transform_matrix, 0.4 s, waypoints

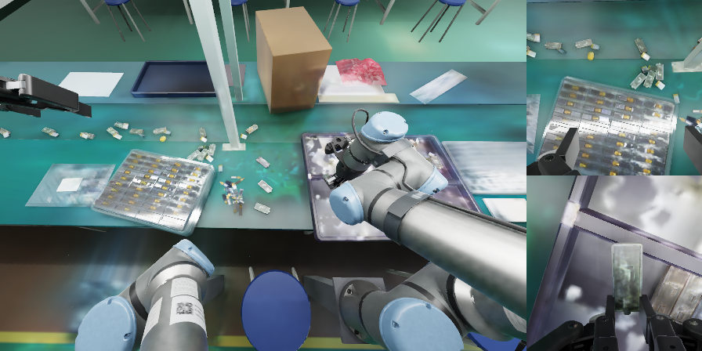R 384 -263 52, 0 0 -100, 41 -91 0, 22. L 374 374 408, 48 2 -88, 1 -100 -2, 88. Camera 125 0 640, 45 1 -89, 1 -100 0
right matrix: 0.912 0.410 -0.004 0.384 0.410 -0.912 -0.002 -0.263 -0.005 0.000 -1.000 0.052; gripper: 0.022
left matrix: 0.879 0.013 0.476 0.374 0.004 -1.000 0.021 0.374 0.476 -0.017 -0.879 0.408; gripper: 0.088

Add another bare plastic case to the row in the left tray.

right matrix: 0.990 0.142 0.000 0.362 0.142 -0.990 -0.003 -0.278 0.000 0.003 -1.000 0.047; gripper: 0.008
